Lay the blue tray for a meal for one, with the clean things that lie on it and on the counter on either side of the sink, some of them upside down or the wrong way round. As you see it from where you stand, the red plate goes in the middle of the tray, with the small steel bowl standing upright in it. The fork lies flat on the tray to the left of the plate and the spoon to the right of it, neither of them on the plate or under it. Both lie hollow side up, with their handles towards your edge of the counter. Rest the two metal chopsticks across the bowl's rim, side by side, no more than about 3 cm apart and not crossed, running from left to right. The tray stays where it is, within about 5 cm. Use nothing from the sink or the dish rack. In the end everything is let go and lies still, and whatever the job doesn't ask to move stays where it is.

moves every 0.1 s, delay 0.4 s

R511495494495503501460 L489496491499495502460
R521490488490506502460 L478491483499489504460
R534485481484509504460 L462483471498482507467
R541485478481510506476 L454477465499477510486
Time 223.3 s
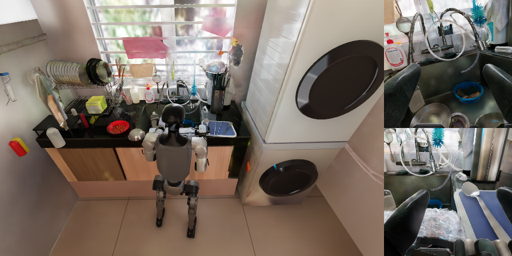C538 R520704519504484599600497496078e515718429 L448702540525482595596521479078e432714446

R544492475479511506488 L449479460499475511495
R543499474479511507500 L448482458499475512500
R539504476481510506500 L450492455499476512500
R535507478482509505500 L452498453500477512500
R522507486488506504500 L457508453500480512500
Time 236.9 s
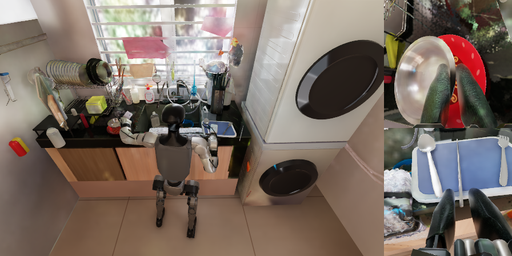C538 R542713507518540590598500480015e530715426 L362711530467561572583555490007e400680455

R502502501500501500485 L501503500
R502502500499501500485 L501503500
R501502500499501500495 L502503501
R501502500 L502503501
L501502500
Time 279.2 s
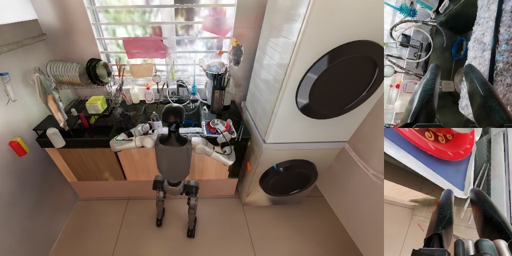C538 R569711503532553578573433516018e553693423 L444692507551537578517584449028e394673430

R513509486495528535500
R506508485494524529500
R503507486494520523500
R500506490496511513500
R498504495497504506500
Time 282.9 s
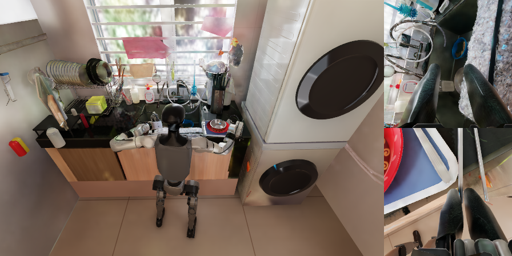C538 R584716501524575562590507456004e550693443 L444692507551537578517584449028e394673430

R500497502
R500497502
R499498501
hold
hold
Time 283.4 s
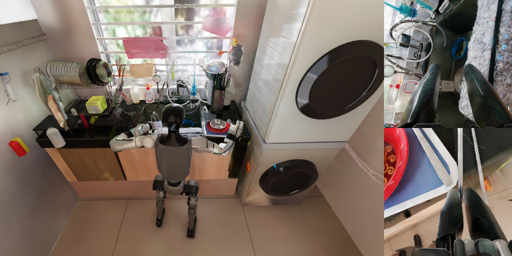C538 R584715502524574563590507457004e550693442 L444692507551537578517584449028e394673430

hold
hold
hold
R497490499498502496496
R494480499495504492496
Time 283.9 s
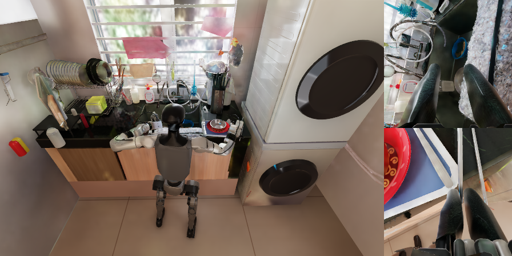C538 R584714502524573564590508457004e550693442 L444692507551537578517584449028e394673430

R477474503497507493496
R458476508501508498496
R441480517507508505496
R438481519511510507496
R440483520513513510496e486517505
R445486519514515511496e496508496
R445494522514516514496
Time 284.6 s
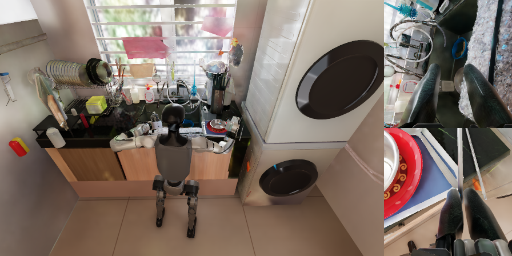C538 R574706504538572558585498447004e549693444 L444692507551537578517584449028e394673430

R445497525516517516496
R452500525517519517496
R458500525518519518496
R466502524518519519496
R473502524517520518496
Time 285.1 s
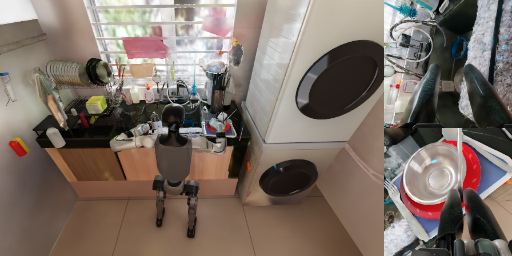C538 R551700513540565564570524433004e542699449 L444692507551537578517584449028e394673430

R482502524517521517496
R486501523517521517496
R492501522517520517496
R495501522517520517496
R499507516513515512496
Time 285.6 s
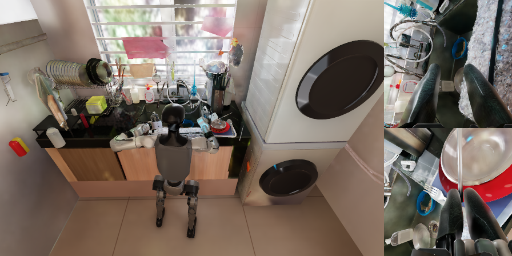C538 R534702522539561569539557427004e532702456 L444692507551537578517584449028e394673430

R501512510509511507496
R501507504505505502496
R499503502
R498498501
R498498501
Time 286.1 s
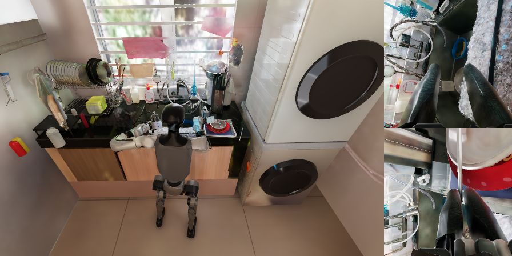C538 R531707530543557570506576435004e520704460 L444692507551537578517584449028e394673430

R497498501
R497498501
R498499501
R498499500
hold
hold
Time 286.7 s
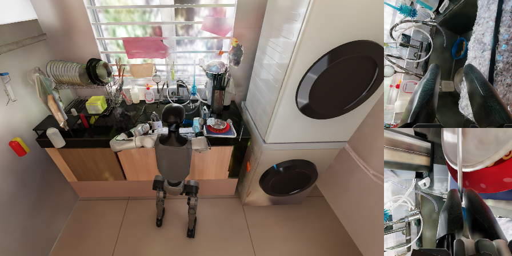C538 R531708530544556570504577436004e518705460 L444692507551537578517584449028e394673430

hold
hold
hold
R500502500
R500504500
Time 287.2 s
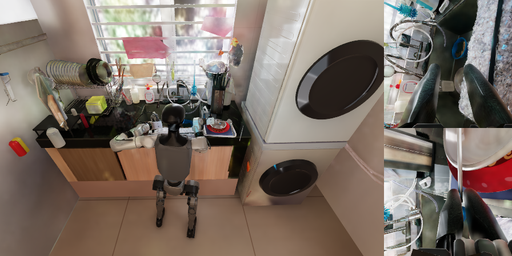C538 R531708530544556571505577437004e518705460 L444692507551537578517584449028e394673430

R500506500
R500507501
R500504501
R500502501
R500501500500500500514
R500501500500500500512
R500501500500500500509
hold
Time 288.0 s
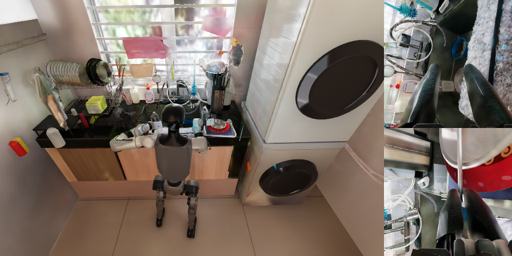C538 R531709530544556571504577436004e518706459 L444692507551537578517584449028e394673430

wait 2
R496495493
R492490487
R504481486499495491500
R519475489499490483500
R538477493496484475500
